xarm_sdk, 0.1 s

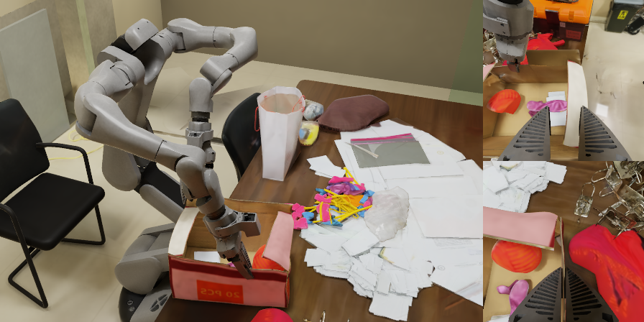R 550 -443 136, 36 9 -93, 25 -97 0, 4. L 331 -320 257, 12 -50 -86, -97 -24 1, 56. Camera 902 -1456 1265, -29 77 -56, 94 35 0
right.set_servo_cartesian([549.9, -442.7, 136.3, 179.8, -21.7, 14.7])
right.set_gripper_position(29)
left.set_servo_cartesian([330.5, -319.9, 256.7, 179.4, -30.7, -75.5])
left.set_gripper_position(396)

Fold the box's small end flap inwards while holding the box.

right.set_servo_cartesian([549.9, -442.8, 136.3, 179.7, -21.7, 14.7])
right.set_gripper_position(9)
left.set_servo_cartesian([331.6, -319.8, 258.8, 179.6, -30.8, -75.5])
left.set_gripper_position(400)
